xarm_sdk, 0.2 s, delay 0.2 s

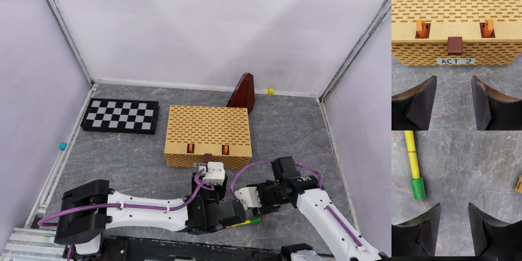R 190 -215 72, 7 46 -88, 95 25 21, 42. L 229 -36 159, 97 4 -25, 4 -100 -1, 50. Camera -83 -12 884, 55 3 -83, 8 -100 2
right.set_servo_cartesian([190.4, -215.1, 72.3, 166.7, -24.7, 110.4])
right.set_gripper_position(414)
left.set_servo_cartesian([228.6, -35.8, 159.2, -178.7, -75.4, 1.2])
left.set_gripper_position(484)

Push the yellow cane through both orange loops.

right.set_servo_cartesian([138.8, -216.2, 50.2, 179.7, -28.5, 104.8])
right.set_gripper_position(426)
left.set_servo_cartesian([228.6, -36.0, 159.3, -179.0, -75.4, 1.5])
